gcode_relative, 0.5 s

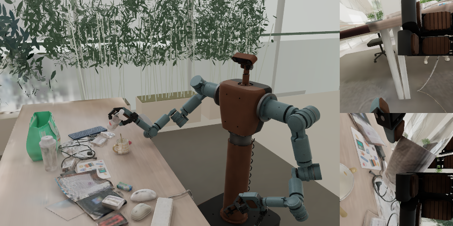R 625 -491 224, 80 22 -55, -52 72 -46, 50, tips -69 -70 109, -85 -134 118, -60 -143 115, -14 -82 62, 5 -92 53. L 364 363 -104, 82 33 -47, 33 -94 -9, 147, tips -81 47 121, -118 210 87, -92 222 82, -12 82 61, 8 92 53. Base. Camera 1380 1142 927, -55 -76 -34, -81 59 0

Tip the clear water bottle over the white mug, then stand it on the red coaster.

T1 G91 G1 X-14.8 Y-87.0 Z-34.5 A-10.2 B3.7 C-9.3 S28.8
